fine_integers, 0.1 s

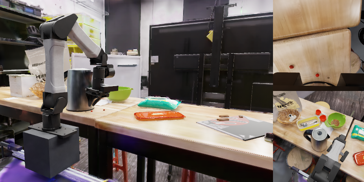R 274 39 43, 1 10 -100, -98 22 1, 21. Camera -469 -600 252, 88 45 -14, 46 -89 2
27366,3923,4340,-19202,23953,1051,2098

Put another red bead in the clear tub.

27841,4060,2233,-19172,23940,984,2246
